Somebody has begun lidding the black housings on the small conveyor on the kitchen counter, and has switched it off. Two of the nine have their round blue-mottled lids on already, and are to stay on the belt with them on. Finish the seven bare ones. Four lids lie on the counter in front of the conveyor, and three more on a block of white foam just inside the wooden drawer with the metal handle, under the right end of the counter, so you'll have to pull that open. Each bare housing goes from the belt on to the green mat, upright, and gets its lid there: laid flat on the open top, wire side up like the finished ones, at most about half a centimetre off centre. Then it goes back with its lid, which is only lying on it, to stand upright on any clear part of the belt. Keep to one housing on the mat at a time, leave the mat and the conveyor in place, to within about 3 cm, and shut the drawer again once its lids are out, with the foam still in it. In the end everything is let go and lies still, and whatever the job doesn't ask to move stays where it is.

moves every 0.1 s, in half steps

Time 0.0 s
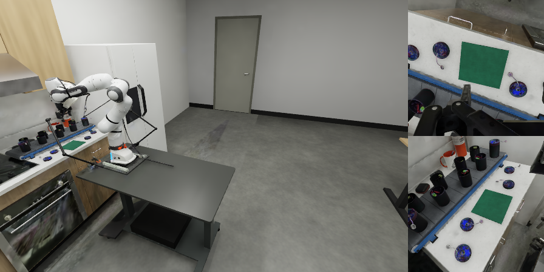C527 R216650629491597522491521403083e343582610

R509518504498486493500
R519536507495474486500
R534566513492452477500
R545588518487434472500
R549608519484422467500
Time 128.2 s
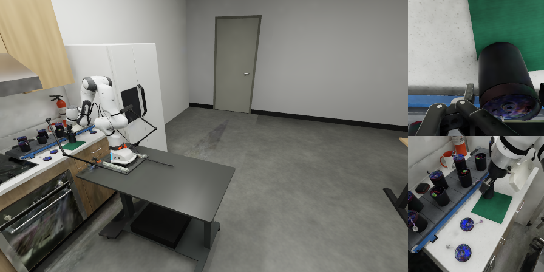C527 R183711666461591515465500406076e289578646

R499496504500506500460
R499496502500506500460
R499498502500506500460
R500500500500504500460
R500500500500502500460
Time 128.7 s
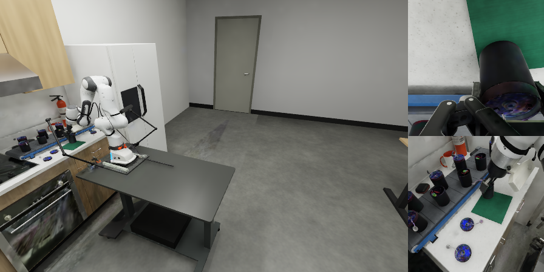C527 R182710666461591516463500407062e289578645

R501500502500500500460
R503494503502500499460
R503486503
R505480503502498501490
R507476504504494501490
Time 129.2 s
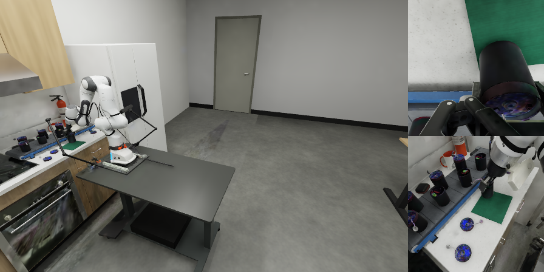C527 R182708666460590516462500407062e289577642

R511480505504492501490
R511484505504492501490
R509488504504494501490
R505490505503494503490
R503484505503494505490
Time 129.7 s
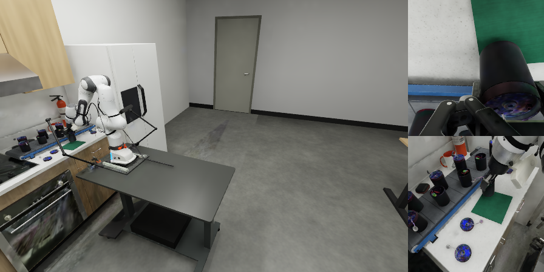C527 R183706666460590518464503407062e291576637

R500478506503492505490
R500460508504488507490
R499444512504486509490
R499406520509478515490
R496370532513470520490
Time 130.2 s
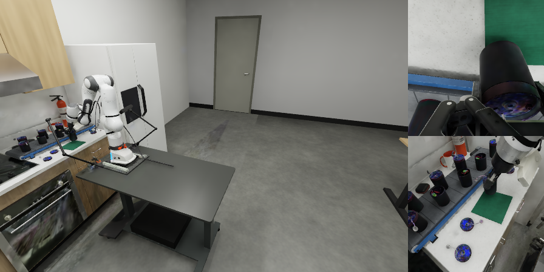C527 R186702667457588520474509404062e298576642

R486350554511470521490
R480340575508472519490
R466352607503482513490
R452368626498492508490e577544593
R439392643494502500490e519536575
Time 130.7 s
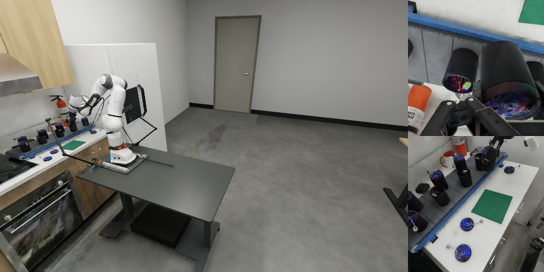C527 R181680685450584520482512402062e316581658

R430412649493506496490
R420434653497510495490
R415446656500510494490
R416478645498510493490
R417500633496512493490
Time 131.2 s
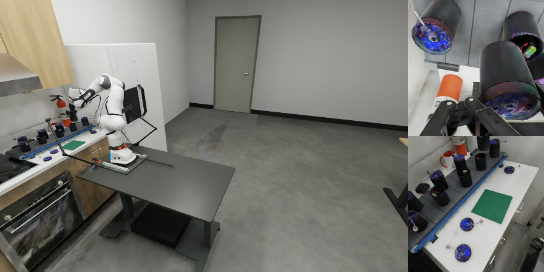C527 R169673714455586523473512404062e306586668

R415544604489514493490
R409584579481514493490
R413612547476514496490
R418628528474514497490
R439606519480510499490
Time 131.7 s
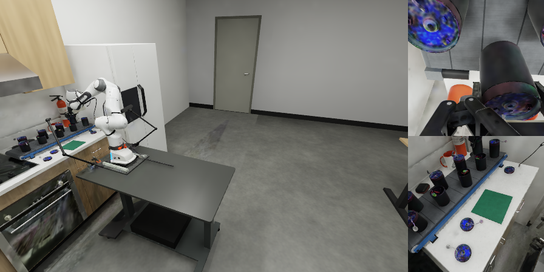C527 R157688724461590520465506407062e290596678

R458578518484506500490
R474544520491504502490
R484524521496504501490
R489514520
R488512515
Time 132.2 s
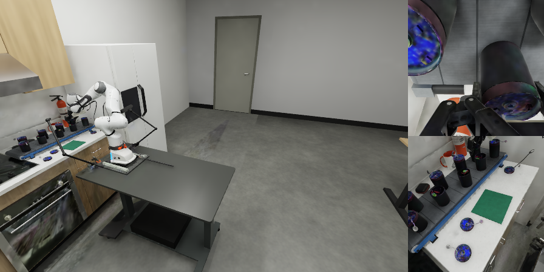C527 R154697725462591517462502407062e286603683

R488508513
R489506511
R491504512
R490504514
R490504514
R490504514
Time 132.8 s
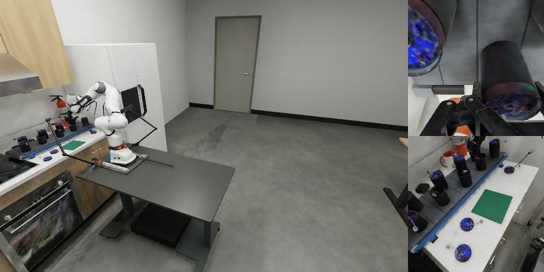C527 R153697725461591517462502407062e286603683

R491504510
R494504507
R497504503
R500504500
R500504500
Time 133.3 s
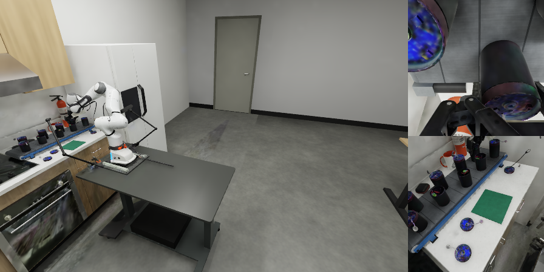C527 R152697726461591517462501408062e285604684

R500504500
R501504498
R501504498
R502504499
R502504499
R502504499
R502504499
R502504499498498499521
R502504499498498499521
R502504499498498499521
